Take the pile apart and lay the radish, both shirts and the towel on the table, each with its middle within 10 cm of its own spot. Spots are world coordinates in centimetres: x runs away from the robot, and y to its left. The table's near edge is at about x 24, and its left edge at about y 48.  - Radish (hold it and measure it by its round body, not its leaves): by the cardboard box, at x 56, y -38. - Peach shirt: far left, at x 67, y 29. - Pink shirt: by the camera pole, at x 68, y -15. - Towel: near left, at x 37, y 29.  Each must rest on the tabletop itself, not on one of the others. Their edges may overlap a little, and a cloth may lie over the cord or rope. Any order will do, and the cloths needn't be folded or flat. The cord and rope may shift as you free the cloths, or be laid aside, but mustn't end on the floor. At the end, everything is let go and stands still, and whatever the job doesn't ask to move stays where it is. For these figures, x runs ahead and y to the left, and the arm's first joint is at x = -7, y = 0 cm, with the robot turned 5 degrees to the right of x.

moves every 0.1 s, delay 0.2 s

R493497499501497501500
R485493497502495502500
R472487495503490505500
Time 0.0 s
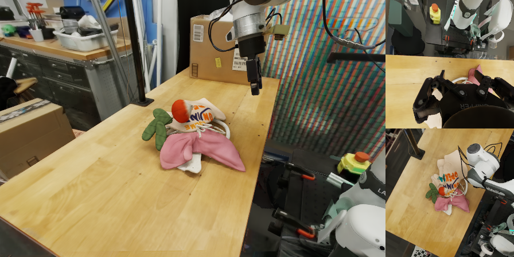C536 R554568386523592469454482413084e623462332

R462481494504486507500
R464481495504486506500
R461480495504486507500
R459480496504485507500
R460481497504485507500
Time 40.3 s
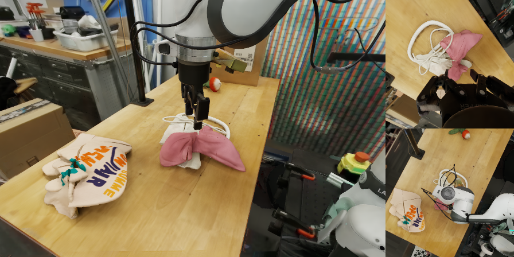C536 R502576357500600500524500403064e610464329

R501548501
R501550501
R500542501
R500533501
R499519501500501500460
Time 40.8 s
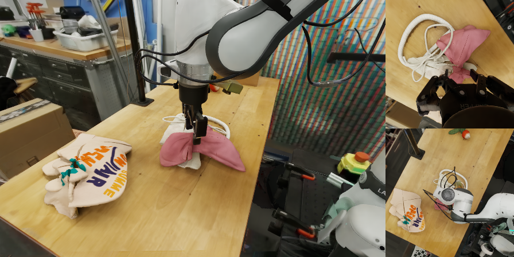C536 R502590357500600500523500403064e604466331

R500509501500501500460
R500503501500501500460
R500501501500500500460
R500501502500500500460
R501501501500500500466
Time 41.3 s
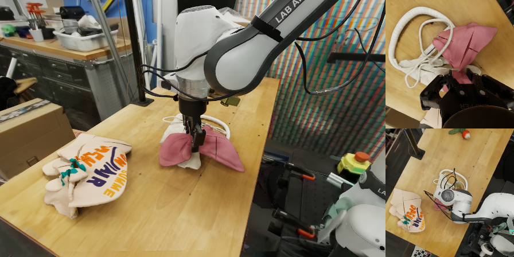C536 R502597357500600500522500402039e600468332

R501502500500500500475
R501502500500500500481
R501502500500500500481
R501502500500500500481
R501502500
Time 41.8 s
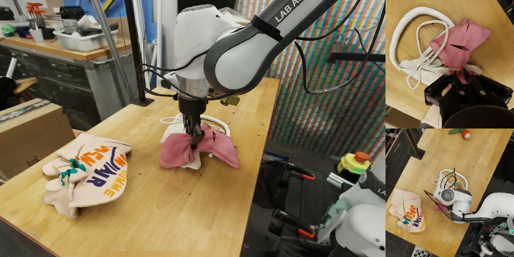C536 R502596358500600500522500402019e600468332

R501502500
R501502500
R501502500
R504499492
R506497485
R509490475
R512484465
R512466466
R511449472
R509428484
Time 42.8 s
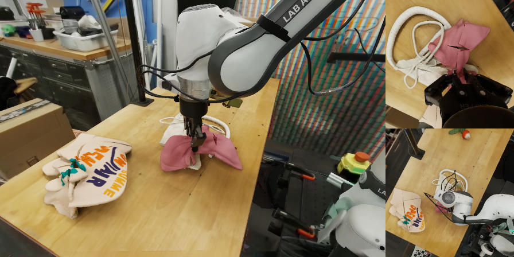C536 R503596353499600500522500402018e602467331

R507415493
R505413496
R504417495
R503434495
R502449494
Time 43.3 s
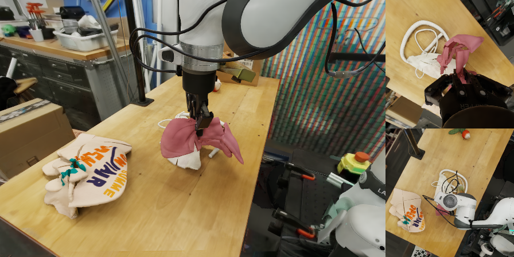C536 R504575349499600502522502402018e614463327

R501467493
R501479493497500498490
R501486493497500498490
R501488493497500499490
R500488493
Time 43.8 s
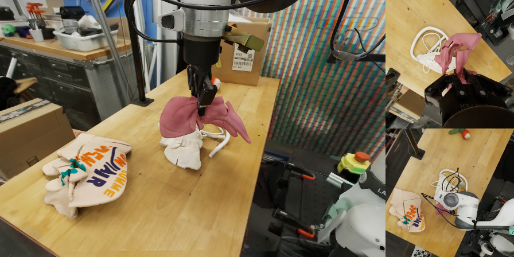C536 R505562350499600502522502402018e620462326

R499488493
R499489493
R499491494
R500495496
R501498498
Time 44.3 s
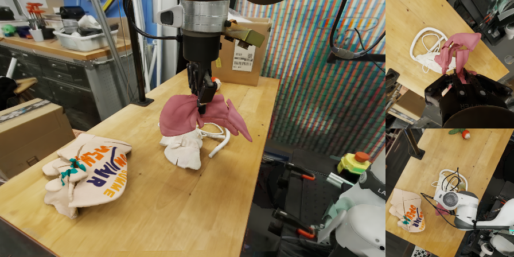C536 R505560349500600501521501402018e620462326

hold
hold
hold
hold
hold
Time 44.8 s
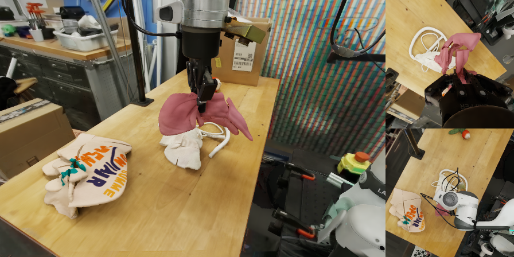C536 R505559348500600500521500402018e620462326

hold
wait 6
R498499508500504500490
R497499517500508501490
R494500530500514501490
R490500541500520501490
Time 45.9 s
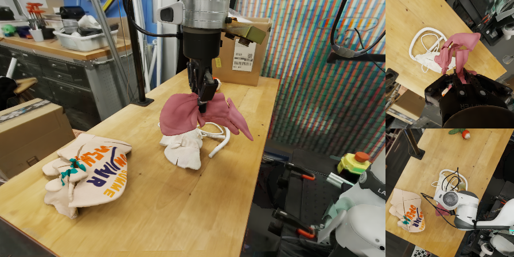C536 R505559349500600500521500402018e620462326

R488500536501518501490
R483501539501519501490
R481502541501521501490
R481503536501518501490
R480503541501520501490
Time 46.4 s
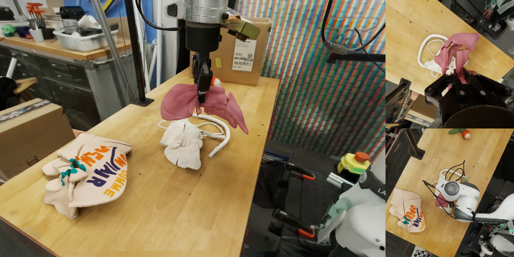C536 R506558361499600499502499400017e619463328

R479503544501522501490
R480503538501519501490
R479504541501520500490
R479504544501521500490
R480504538501518500490
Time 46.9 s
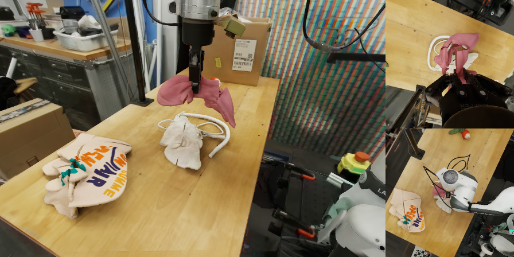C536 R503558374498600499480499402017e614464331

R481505542501520500490
R481505545500522500490
R482505538500519500490
R482505541500520500490
R481506543500522500490
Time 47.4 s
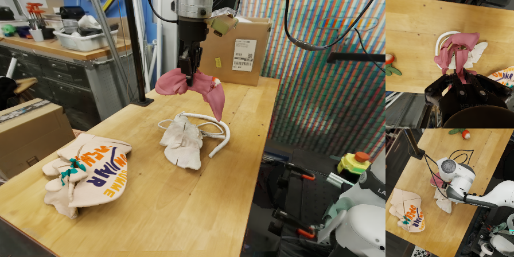C536 R500558388496600500458499409017e608465335

R483506537500519500490
R483507541499520500490
R482508543499521499490
R483507537499519499490
R483508541499520499490
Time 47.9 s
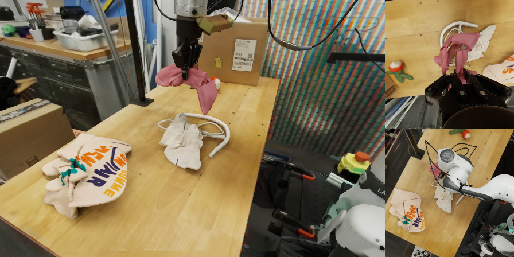C536 R497559401494600501439498421017e602468339

R483509543499522499490
R485508537499519499490
R484509541499520499490
R483510543499521499490
R484509537499518499490
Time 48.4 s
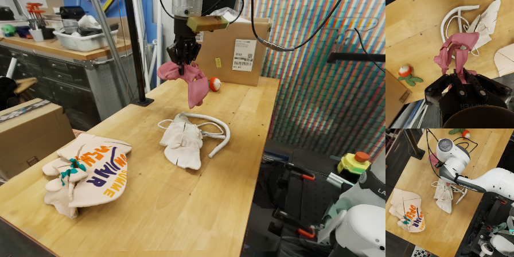C536 R494560415493600502423496436017e595472345

R484510541499520499490
R484511544499522499490
R485510538499519499490
R484513541499520499490
R483515544499522499490
